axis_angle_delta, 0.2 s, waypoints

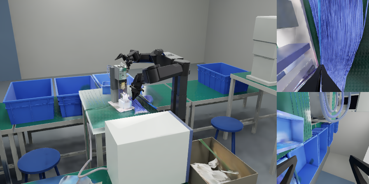R 364 -239 240, 93 1 -37, 37 0 93, 99. L 345 108 51, 34 -1 -94, -94 -3 -34, 1. Camera 891 1754 739, -32 -88 -34, -94 34 0

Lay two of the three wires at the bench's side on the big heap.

left position: -0.4 -0.3 -1.0; rotation: 0.32 0.94 -0.12 1.5; gripper: 0.0
